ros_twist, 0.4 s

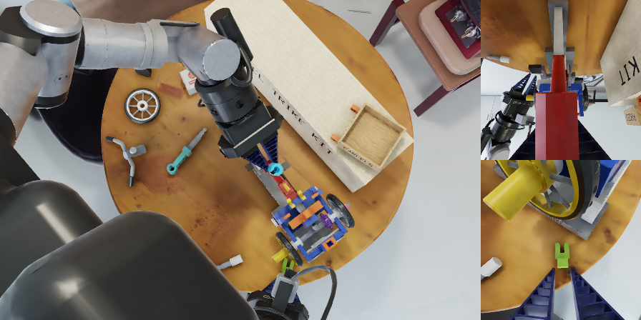R 202 -126 22, 57 34 -75, 51 -86 0, 24. L 326 56 166, -7 -66 -75, 100 -10 0, 13. Camera 166 -33 1312, 11 12 -99, 74 -67 0

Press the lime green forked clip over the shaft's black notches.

right_twist: {linear: {x: 0.009, y: 0.004, z: -0.013}, angular: {x: 0.00, y: 0.00, z: 0.00}}
right_gripper: {position: 0.023}
left_twist: {linear: {x: 0.000, y: 0.000, z: 0.000}, angular: {x: 0.00, y: 0.00, z: 0.00}}
left_gripper: {position: 0.000}
